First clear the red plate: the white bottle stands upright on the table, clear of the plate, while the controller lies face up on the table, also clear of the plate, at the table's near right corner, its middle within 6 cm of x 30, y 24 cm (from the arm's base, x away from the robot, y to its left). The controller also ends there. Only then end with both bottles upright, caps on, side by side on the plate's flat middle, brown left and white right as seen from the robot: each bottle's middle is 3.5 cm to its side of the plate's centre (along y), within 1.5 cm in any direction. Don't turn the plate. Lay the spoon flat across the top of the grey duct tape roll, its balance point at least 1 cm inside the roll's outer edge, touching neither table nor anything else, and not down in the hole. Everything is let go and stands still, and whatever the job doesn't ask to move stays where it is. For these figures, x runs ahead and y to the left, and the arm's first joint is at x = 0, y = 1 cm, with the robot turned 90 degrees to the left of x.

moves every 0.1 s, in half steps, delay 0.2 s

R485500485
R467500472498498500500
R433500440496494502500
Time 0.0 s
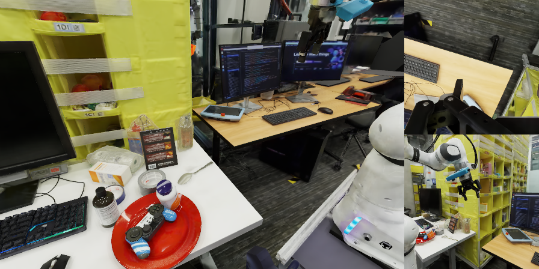C529 R594526431509596526423523440088e635473304

R404498413492492504500
R384496386490490503500
R372494373490490503500
R371494367490490503500
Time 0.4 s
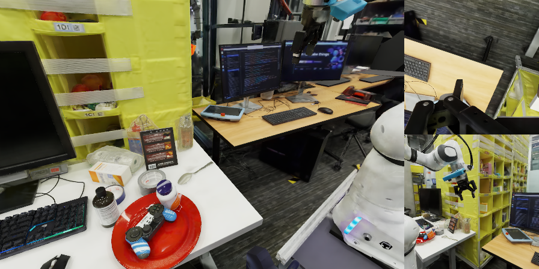C529 R582526423507597523426521436088e636473303

R371496367490490503500
R371496369490490503500
R370494371488490503500
R370490373488490503500
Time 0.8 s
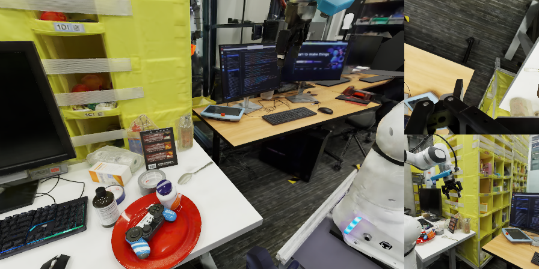C529 R562526404504598519431517430088e638474302

R368488375488492503500
R364488377486492503500
R362490379486490501500
R360490379484490501500
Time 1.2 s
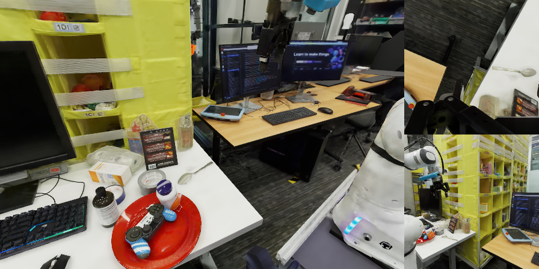C529 R542526385500599516435512425088e638473304

R358490379484490499500
R356488378484490499500
R354488378484490499500
R360488387484490499500
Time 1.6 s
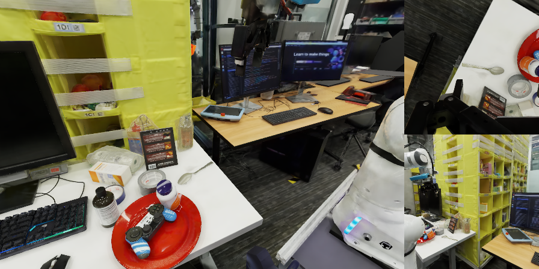C529 R522526367498599511440508420088e632470309

R365490393484492501500
R390490418486494501500
R411490437488496501500
R442490463492500502500
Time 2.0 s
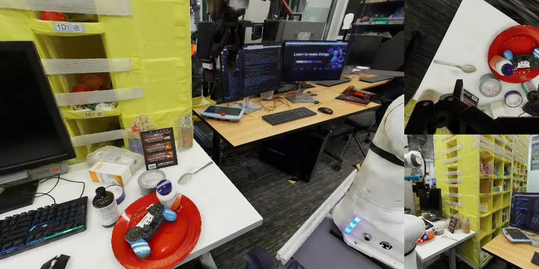C529 R505526351498600506445503417088e623466315

R463490480494502502500
R477490489
R484490491
R488490491
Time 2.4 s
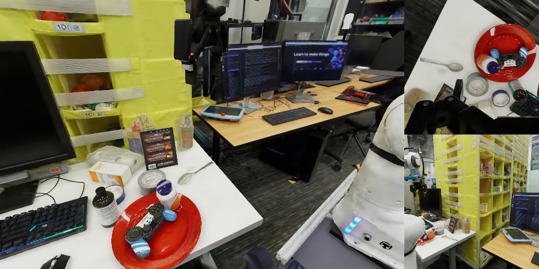C529 R499525347498600503446501416088e618464319

R490492491
R492494492
R494496496
hold
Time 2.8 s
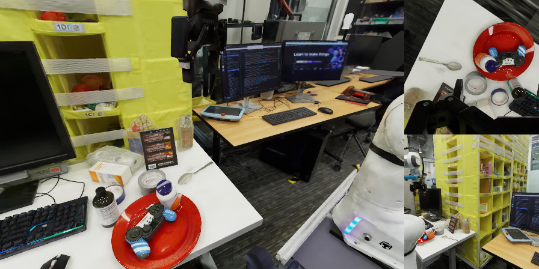C529 R498524346497600503445501416088e617464320

hold
hold
hold
R504500500
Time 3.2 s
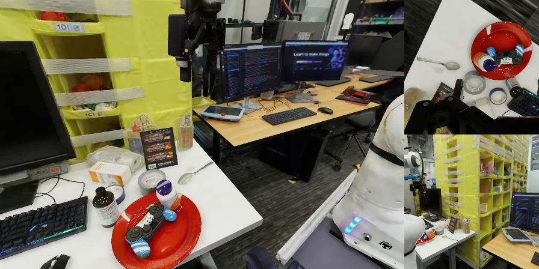C529 R497524346497600502445500417088e617464320

R504500500
R504500500
R504500502
R504500502
R504500502
R498512502500490498500
R494526504502480496500
R482554505502458492500
R470580508505440488500
R459604516509424486500
R449620517509414484500
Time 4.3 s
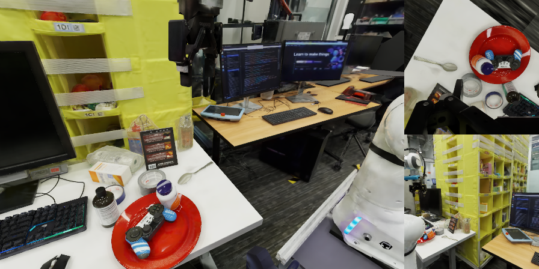C529 R496528345500600501456501410088e614463323

R445628515509408484500
R441630511509404484500
R441630511509404486500
R441628509509402486500
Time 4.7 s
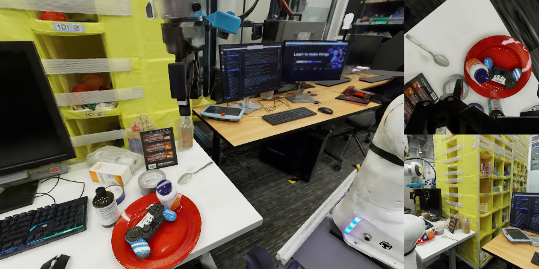C529 R491545348508600505495506400088e604463330

R442626507509402486500
R442626505509402484500
R440626505509402484500
R438626503507402484500
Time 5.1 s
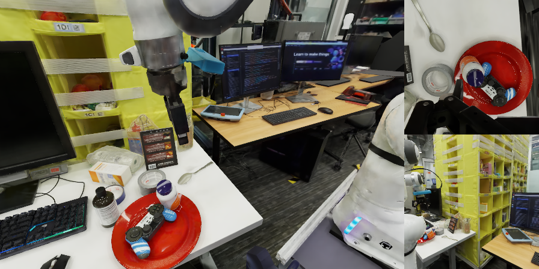C529 R484562350512598513539508408088e592465338

R434624501505402484500
R432624499505402484500
R434616497505408486500
R436610495505412486500
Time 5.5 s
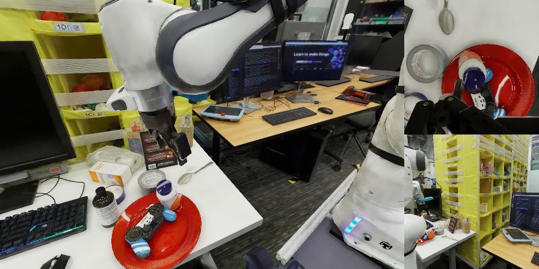C529 R478580352513597522576505435088e580470346

R446588491503428490500
R454570490502442492500
R464544490502460496500
R472524491502472500500
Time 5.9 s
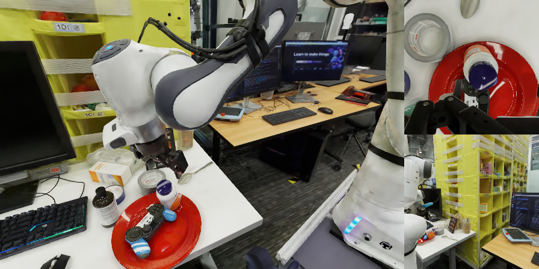C529 R473593352511596527593499463088e571475351

R479512489502480502500
R483508489502484502500
R485508489504486502500
R487510489504486502500
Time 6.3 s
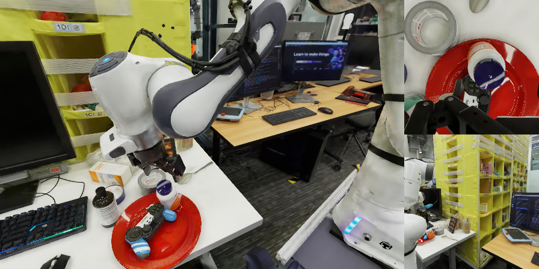C529 R471595353511596527595498469088e568477353

R491510490502488502500
R494510494500492502500
R498506500
R502504504
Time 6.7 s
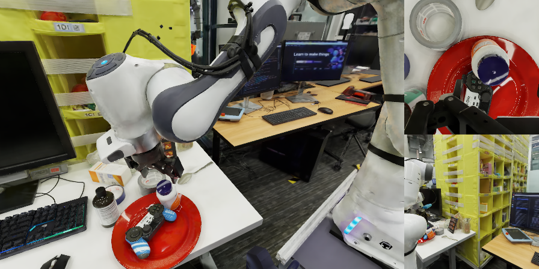C529 R469596351508595529597499474088e568477352

R504502504
R504500502
R504500500
R504500498
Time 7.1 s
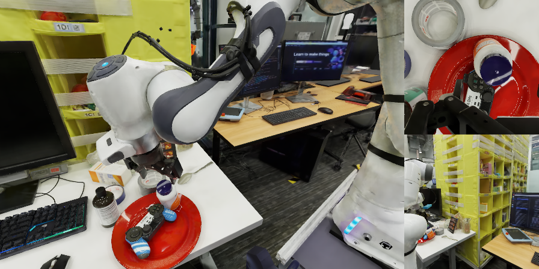C529 R469597351508595529597499475088e567478352

R504498500
R504498500
R502496500
R502496500
R504514506
R505534512
R509566524
R510594533500498500500
R506598530
R505594524
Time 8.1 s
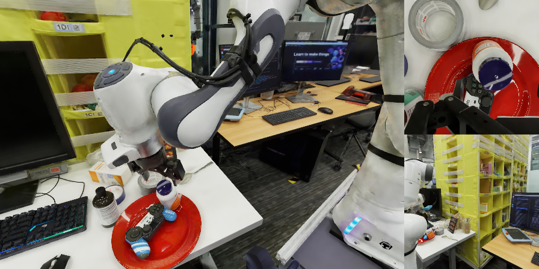C529 R470602354507595529597500477088e566479353

R499574516
R497560510
R494538506
R494522502
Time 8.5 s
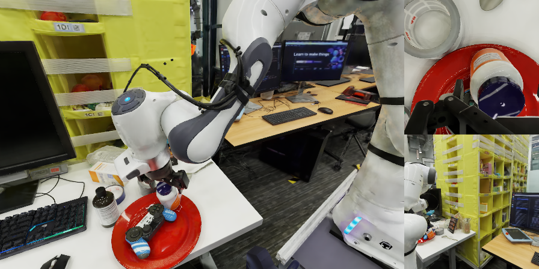C529 R472614358508595529598499478088e563482357

R492510500
R492506498
R492504498
R492504498
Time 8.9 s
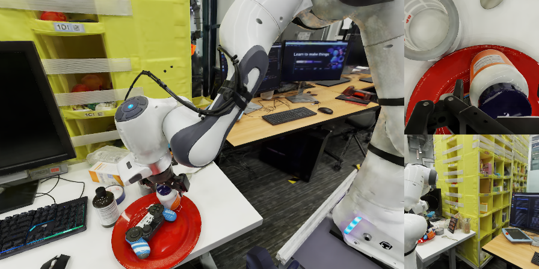C529 R472616358508596528598499478088e561484357

R492506498
R492506498
R494504500
R494504500
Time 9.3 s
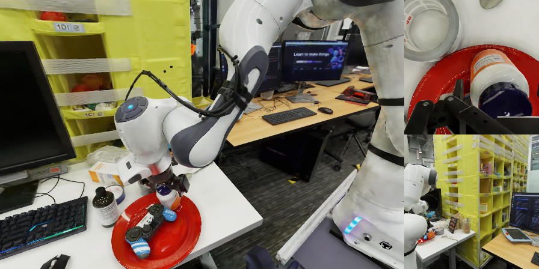C529 R472617358507595529597500477088e561484357

R496502502
hold
hold
hold
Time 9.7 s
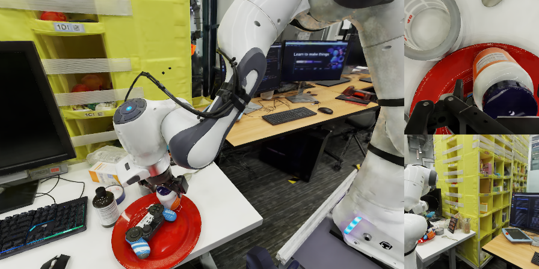C529 R471617358507596529597500476088e560485357

R504498500
R504498500
R504498500
R504498500
R504498502
R504498502500500500460
R504498502500500500460
R504498502500500500460
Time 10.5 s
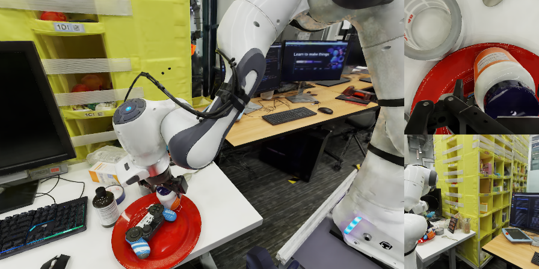C529 R471617358507596529597500476085e560485358

R504498502500500500460
R504498500500500500460
R504498500500500500460
R504498500500500500460
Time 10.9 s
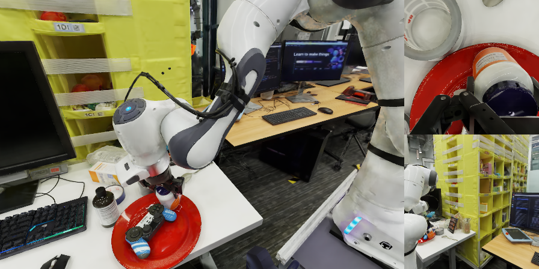C529 R471617358507596529597500476064e560485358

R504498500500500500460
R504498500
R504498500
R504498500
R504498500
R504478502
R502458504
R494416500
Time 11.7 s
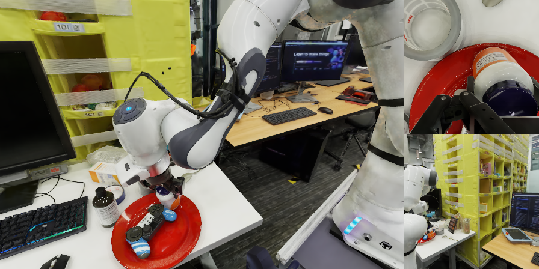C529 R471617358507595529597500476063e561484357

R488378491
R454382452490490499490
R422400416480482499490
R394448384474476501490
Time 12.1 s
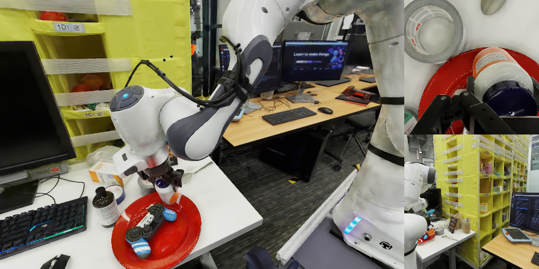C529 R470605358506595530597501476063e563481355

R377492370470474498490
R365526363468474496490
R357544359466474496490
R351550358464474496490
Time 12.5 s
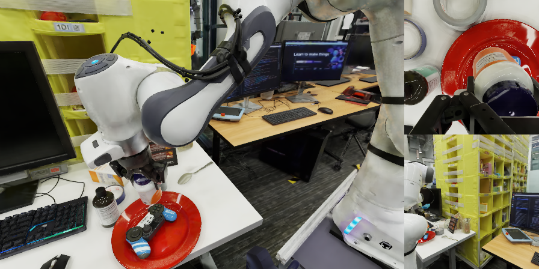C529 R456597342501597522599502488063e561483352

R349550360464474496490
R360558373466476496490
R372568385468480494490
R404574419476486495490
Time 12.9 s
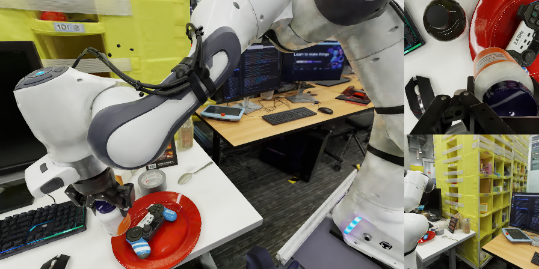C529 R439602322498599510600502501063e548497350

R431574448482492495490
R455556474486496495490
R468534490490498495490
R476516499494498498490
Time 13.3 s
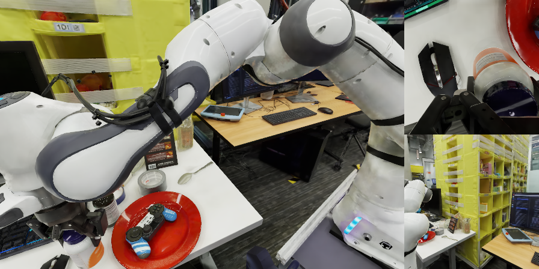C529 R429611312499600502600501506063e540510347

R482506497
R486504495
R490508493
R490508495
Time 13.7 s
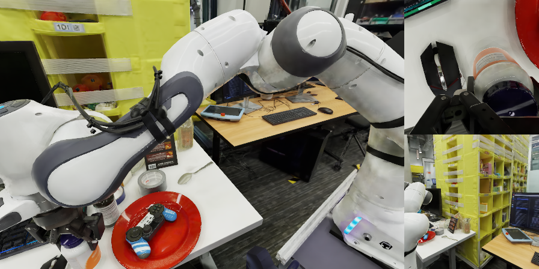C529 R428612312499600502600501506063e538514346

R490506497
R492504502
R494500502
R498498502
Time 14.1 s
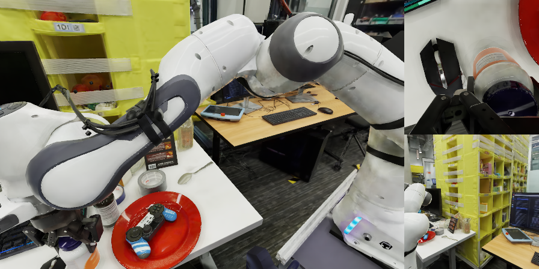C529 R427613311500600500600500507063e537516346

hold
hold
hold
R504498502
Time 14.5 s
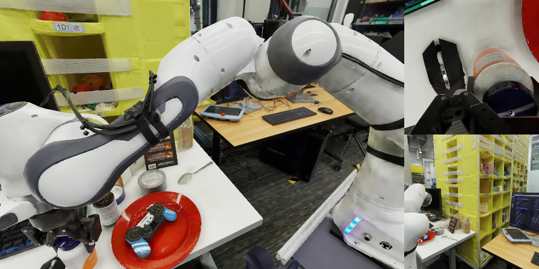C529 R426614312500600500600500507063e537517345

R502498502
R502498502
R502498502
R502498502
R502498500
R500514502
R496530502
R496538500
R494544498
R492536494
R488524493
R484514493
